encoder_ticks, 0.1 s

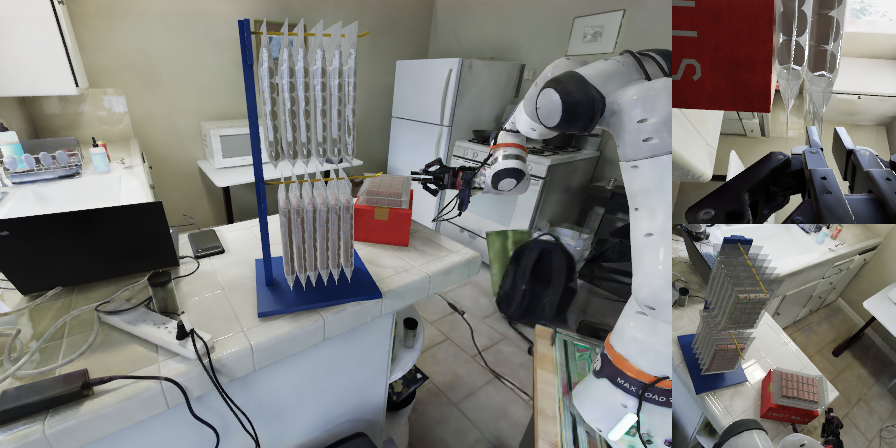R joints -23 27 -35 -115 113 93 -48, 576 -401 150, 96 28 -1, 0 3 100, 16. Camera 264 652 466, 46 -78 -42, -86 -51 0
1783,2354,1653,737,3335,3102,1504,16

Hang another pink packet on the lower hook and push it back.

1787,2358,1659,738,3336,3098,1519,16
